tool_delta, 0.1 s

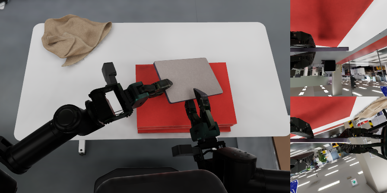R 178 671 247, -18 5 98, 35 -93 12, 37. L 97 658 269, 83 38 42, 35 -92 14, 10. Camera 884, 2 95 33, 100 -2 0

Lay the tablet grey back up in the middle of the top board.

R496494465503499501501 L501501500499499501490
